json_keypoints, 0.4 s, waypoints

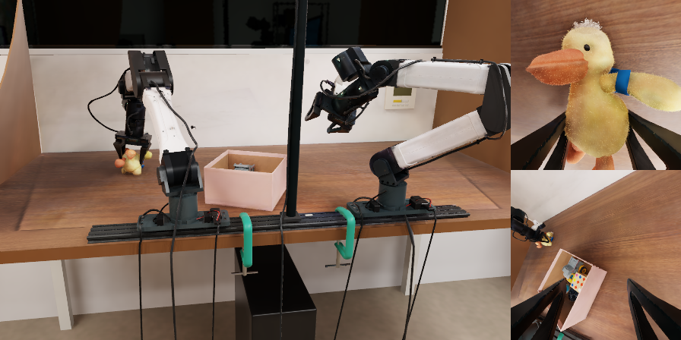R 196 -118 202, 72 38 -59, 7 -87 -48, 70. L 455 413 41, 2 17 -99, -12 -98 -17, 56. Camera -875 224 422, 94 -15 -30, -16 -99 0
{"right": {"points": [110.3, -163.7, 272.1, 193.1, -78.6, 223.7, 199.4, -157.5, 180.1]}, "left": {"points": [453.3, 392.3, 159.0, 450.6, 375.8, 34.3, 459.7, 449.7, 47.2]}}

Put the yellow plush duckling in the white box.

{"right": {"points": [105.4, -183.2, 267.1, 185.7, -92.5, 225.3, 200.8, -170.1, 182.6]}, "left": {"points": [452.6, 391.5, 157.4, 452.3, 395.7, 36.3, 456.3, 428.1, 42.0]}}
